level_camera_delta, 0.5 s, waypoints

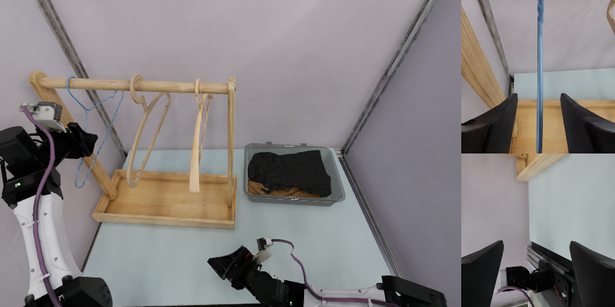R -30 739 209, -67 28 69, 38 93 0, 80. L -427 458 481, 6 13 99, 100 -1 -6, 51. Camera 887, 1 74 67, 100 -1 0

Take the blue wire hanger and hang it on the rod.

R500500500500500500501 L503485427499503500529
